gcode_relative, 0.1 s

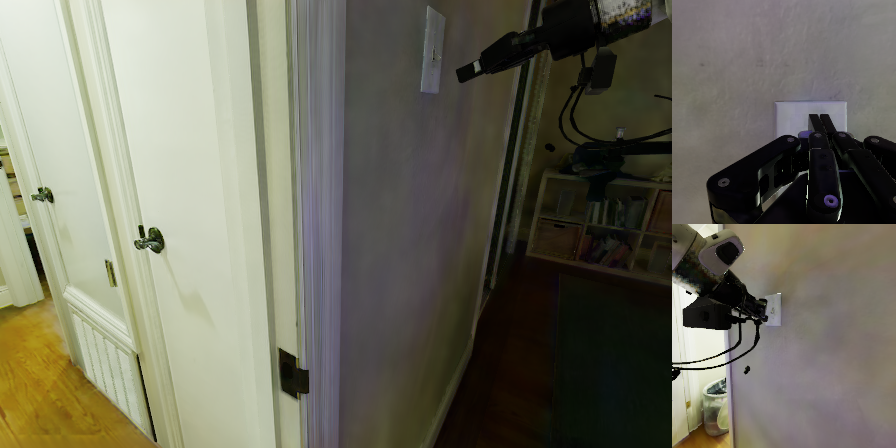R 637 -65 300, 91 15 -38, -16 99 1, 0. Camera 394 517 236, 64 -70 -32, -74 -67 1

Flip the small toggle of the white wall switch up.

G4 P0
